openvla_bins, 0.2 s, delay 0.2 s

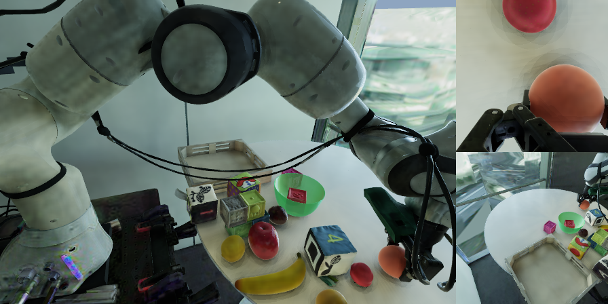R 398 264 525, -3 88 48, 13 -47 87, 67. Camera 493, 4 -88 -47

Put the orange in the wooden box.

128 126 127 128 128 128 77
